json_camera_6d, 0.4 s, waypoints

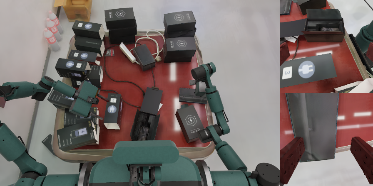R 330 -33 1230, 1 30 95, 11 -95 29, 51. L -175 76 1013, 75 46 48, -25 86 -44, 86. Camera 1183, -1 -46 -89
{"right": {"position": [0.330, -0.033, 1.230], "rotation": [-0.994, -0.100, 0.043, 0.108, -0.950, 0.294], "gripper": 0.051}, "left": {"position": [-0.175, 0.076, 1.013], "rotation": [0.614, -0.210, -0.761, -0.247, 0.865, -0.438], "gripper": 0.086}}

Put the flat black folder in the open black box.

{"right": {"position": [0.331, -0.027, 1.246], "rotation": [-0.994, -0.099, 0.051, 0.111, -0.936, 0.333], "gripper": 0.085}, "left": {"position": [-0.175, 0.076, 1.014], "rotation": [0.614, -0.210, -0.761, -0.247, 0.865, -0.438], "gripper": 0.086}}
